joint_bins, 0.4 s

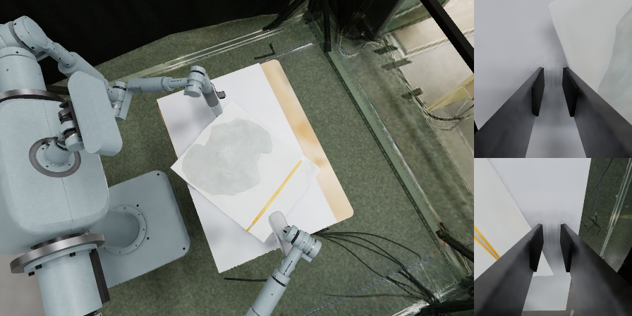R joints -6 57 46 -87 47 96 34, 496 -334 23, 1 0 -100, 0 -100 0, 24. L joints -146 -93 123 -105 1 107 -33, 478 260 26, 15 -1 -99, 0 -100 1, 25. Camera 348 -292 1168, 10 26 -96, 92 -39 -1

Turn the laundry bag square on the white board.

117 125 123 97 126 134 152 69 117 132 123 145 128 105 133 70
